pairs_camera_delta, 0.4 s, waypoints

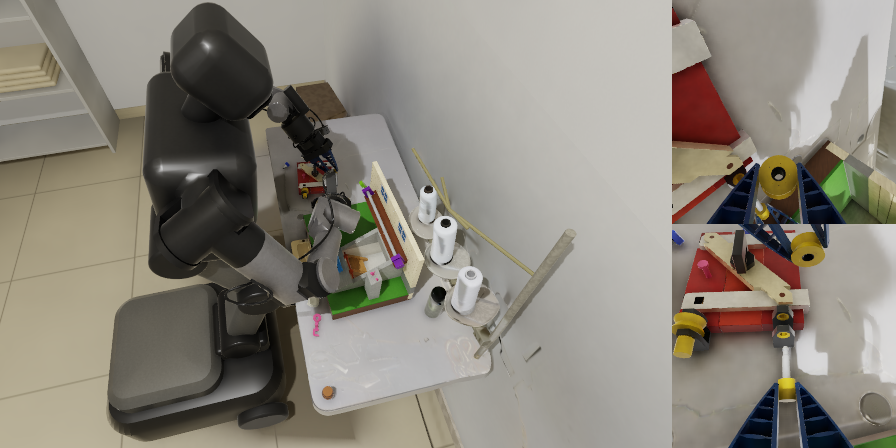R -18 -71 1360, -6 -18 98, 100 -8 5, 12. L -13 -188 1396, 59 65 48, 78 -28 -56, 26. Camera 1085, 0 -59 -80

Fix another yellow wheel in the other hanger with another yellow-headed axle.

R: position x=-1 y=+0 z=+0 rotation rx=+0.0 ry=-0.1 rz=+0.0 grip=-12 | L: position x=-16 y=+41 z=-19 rotation rx=-17.2 ry=-7.6 rz=+3.3 grip=-26
